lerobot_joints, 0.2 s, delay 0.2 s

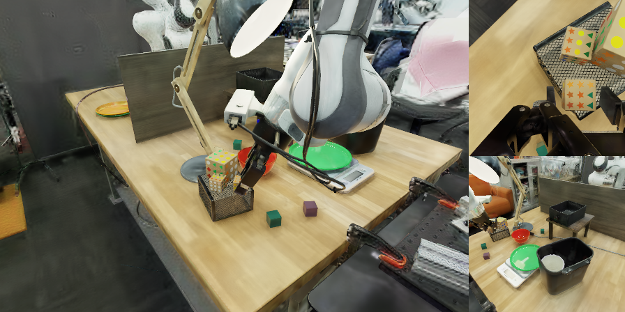R joints -6 27 37 -155 20 204 141, 419 249 82, 33 30 -90, 67 -74 0, 51. Camera 29 567 434, 69 -53 -49, -61 -79 -2
{"j1.pos": -6.2, "j2.pos": 27.2, "j3.pos": 37.3, "j4.pos": -155.0, "j5.pos": 19.7, "j6.pos": 204.0, "j7.pos": 141.0, "grip.pos": 58}

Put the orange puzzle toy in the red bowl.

{"j1.pos": -6.0, "j2.pos": 27.2, "j3.pos": 37.1, "j4.pos": -154.9, "j5.pos": 19.7, "j6.pos": 204.0, "j7.pos": 141.0, "grip.pos": 13}
